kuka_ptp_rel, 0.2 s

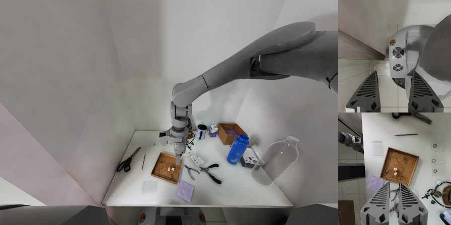R joints 43 -16 -122 -111 96 -60 7, 238 -22 108, 0 0 -100, 100 -2 0, 31. L joints 119 -1 0 -107 0 48 1, -53 224 -292, 18 0 -98, 0 -100 0, 119. Base. Camera -113 23 631, 87 0 -50, 0 -100 0

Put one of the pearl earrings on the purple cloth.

R: GRIP(32.4)
SET_base({forward 4.6, left 1.5, turn_left 0.00})
